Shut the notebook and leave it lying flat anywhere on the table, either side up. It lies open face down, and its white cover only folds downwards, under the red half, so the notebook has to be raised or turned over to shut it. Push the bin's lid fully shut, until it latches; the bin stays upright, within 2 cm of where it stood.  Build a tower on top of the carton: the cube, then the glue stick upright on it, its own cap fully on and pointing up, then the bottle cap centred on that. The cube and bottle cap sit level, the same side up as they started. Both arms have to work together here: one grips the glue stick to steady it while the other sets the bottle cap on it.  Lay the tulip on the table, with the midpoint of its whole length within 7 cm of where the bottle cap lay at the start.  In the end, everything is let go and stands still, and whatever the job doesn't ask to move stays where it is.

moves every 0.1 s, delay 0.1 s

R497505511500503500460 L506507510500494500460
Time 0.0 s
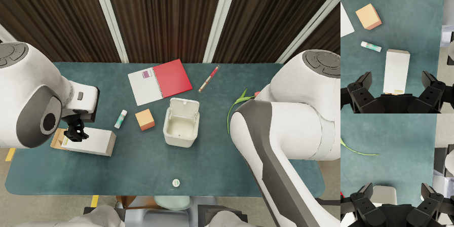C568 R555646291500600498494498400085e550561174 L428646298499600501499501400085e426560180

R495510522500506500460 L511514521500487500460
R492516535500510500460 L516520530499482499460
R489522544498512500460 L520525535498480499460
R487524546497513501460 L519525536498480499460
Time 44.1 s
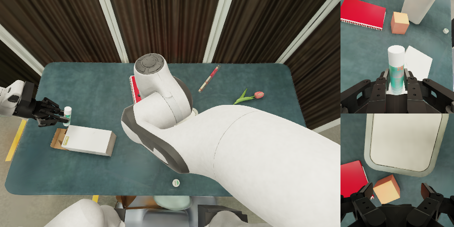C568 R482675317501600502500502400085e540555229 L390674315568574502530475408023e409557237

R467526520498483500500 L472493499511508484490
R468529519497483501500 L468493498512509483490
R469532519498482501500 L466492495513511481490
R472534519498482500500 L464490493513512479490
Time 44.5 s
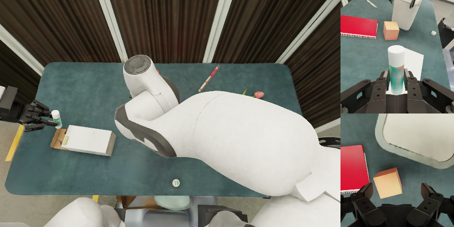C568 R474681321501600502516502401085e536559238 L384670310578562501517480403023e401560240

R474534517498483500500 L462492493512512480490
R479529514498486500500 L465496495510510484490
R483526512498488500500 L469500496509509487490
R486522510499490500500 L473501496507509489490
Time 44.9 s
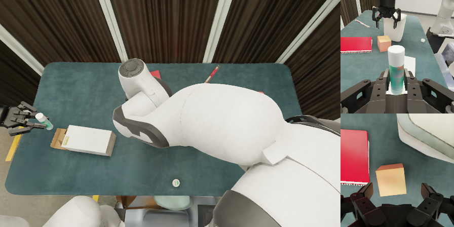C568 R469689324501600501530501405085e533563246 L376666306588547499505489401023e392566244

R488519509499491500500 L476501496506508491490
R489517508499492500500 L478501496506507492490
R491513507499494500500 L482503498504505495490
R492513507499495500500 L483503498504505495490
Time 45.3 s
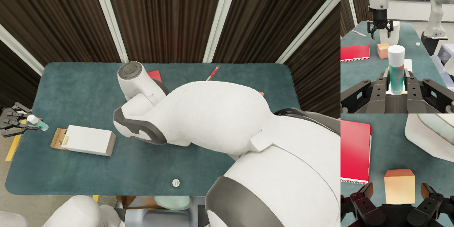C568 R467693325500600501536501407085e531565250 L372664305592540496498494400023e386570246

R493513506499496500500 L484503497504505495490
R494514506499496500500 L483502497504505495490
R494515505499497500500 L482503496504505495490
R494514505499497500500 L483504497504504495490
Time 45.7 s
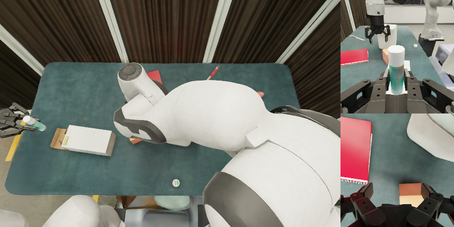C568 R467695325500600501538501408085e531566251 L370663304593537494495497400023e384572247

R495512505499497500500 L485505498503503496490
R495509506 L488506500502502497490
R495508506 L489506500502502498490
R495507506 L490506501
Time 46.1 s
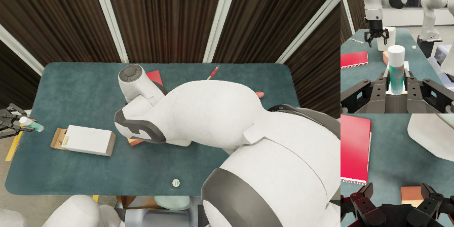C568 R466697325500600501539501408085e530567252 L369663303594534493493499400023e382574247

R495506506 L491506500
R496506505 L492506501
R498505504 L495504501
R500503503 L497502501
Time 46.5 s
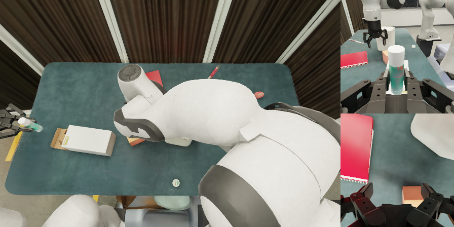C568 R465698326500600501541501409085e530568253 L367664303594534493492500400023e380575248

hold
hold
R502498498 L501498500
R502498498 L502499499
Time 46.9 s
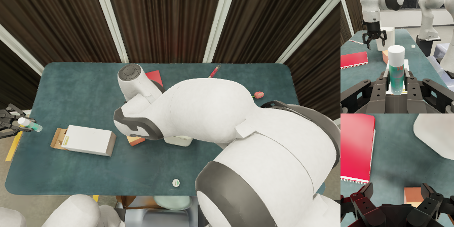C568 R465699327500600501541501409085e529569255 L366664303594533492491501400023e379576248

R502498497 L502499499
R502498497
R502498497
R502498497
R502498498
R502498498
R494497486
R487497474
R480497462500500500500
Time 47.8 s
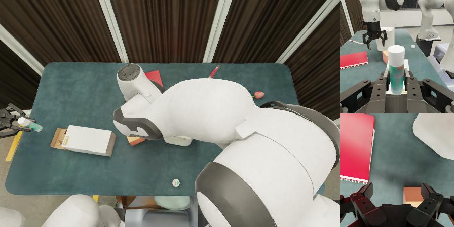C568 R464699326500600500542500409085e529569254 L366664303594533492491501400023e379576248

R476497453
R481497460500500500500
R484498464
R486499468
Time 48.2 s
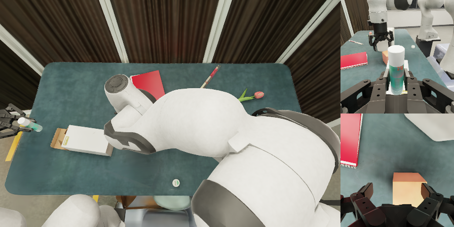C568 R457698315501600500544499410085e526567250 L366664303594533492491501400023e379576248

R491500477 L499502501
R494506484 L499502501
R496511490501502502500 L499502501
R498516494501502502500 L499502501
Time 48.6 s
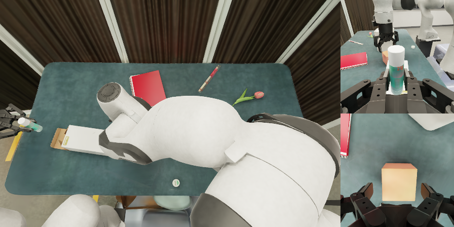C568 R454699308502600499544498410085e525566248 L367664303594533492491500400023e379576248

R498519497502502502500 L499502501
R496521499502502502500 L499502501
R495520501502502502500 L499502501
R495519502502502503500 L499501501
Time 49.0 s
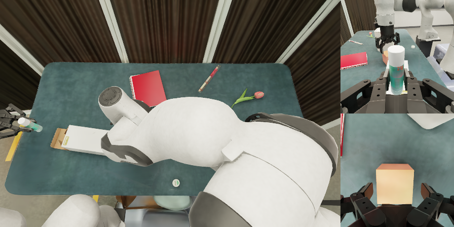C568 R455702307503600499544498410085e525567249 L366664303594533492491501400023e379576248

R495518503502502503500
R495517503502502503500
R495517502502502502500
R495516502502501502500
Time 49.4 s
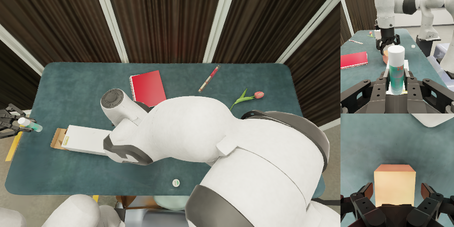C568 R455705307502600499543498410085e524568250 L366664303594533492491501400023e379576248

R495513502502501502500
R494511502502502502500
R494508503502502503500
R494507503502502503500
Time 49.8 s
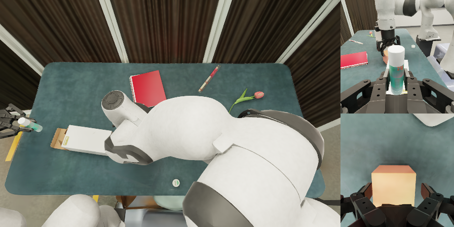C568 R455707306503600499544498410085e523569251 L366664303594533492492500400023e379576248

R494507503502502503500
R495507503502502502500
R496507502
R498506501
